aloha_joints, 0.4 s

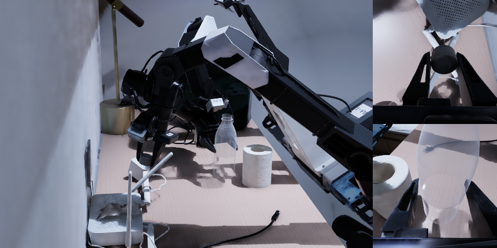R joints 38 113 -41 -46 51 -54, 230 25 103, -18 96 -21, 98 19 1, 57. L joints -31 112 -114 48 19 -76, 453 153 139, 27 -5 -96, 78 -58 25, 30. Camera 596 1406 632, -18 -93 -31, -98 19 0
[-0.542, 1.948, -1.986, 0.834, 0.332, -1.333, 0.30, 0.668, 1.967, -0.714, -0.797, 0.889, -0.945, 0.56]

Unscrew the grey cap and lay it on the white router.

[-0.423, 2.080, -1.952, 0.581, 0.243, -1.062, 0.00, 0.503, 1.842, -0.583, -0.297, 1.096, -1.447, 0.16]
